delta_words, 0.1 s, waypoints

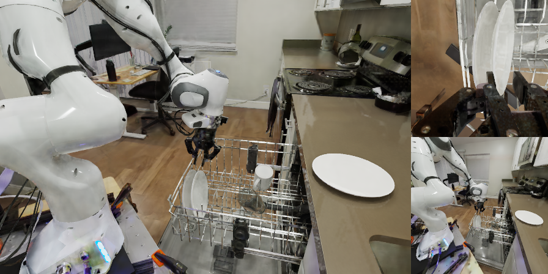R -30 496 744, -19 98 5, 95 19 -26, 24. Camera 422, -1 46 89, 100 1 0

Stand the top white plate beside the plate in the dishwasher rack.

R left 2 up 3 near 1 tipleft 1 open 1
